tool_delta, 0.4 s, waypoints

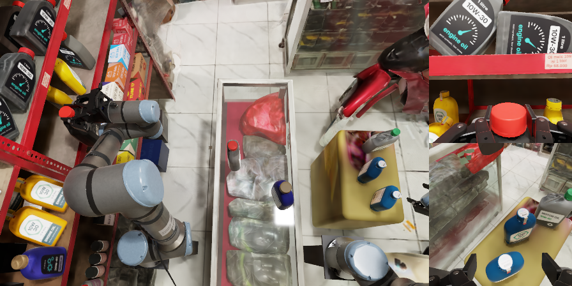R 684 1192 205, -39 77 51, 80 1 60, 88. L -597 827 437, -100 1 4, 4 0 100, 47. Camera 1246, -9 93 35, 100 10 0

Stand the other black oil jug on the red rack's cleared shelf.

R500500500500500500499 L495500623500500500460
